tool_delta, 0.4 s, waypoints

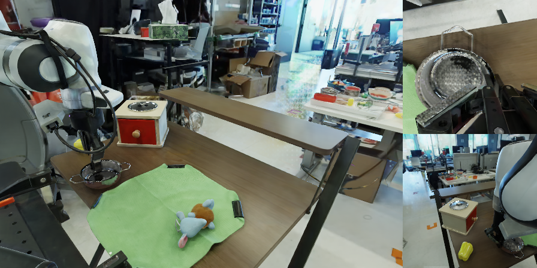R -271 361 569, 0 100 1, -60 0 80, 8. Camera 387, 1 42 91, 100 -2 0

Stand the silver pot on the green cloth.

R502499458501500499492
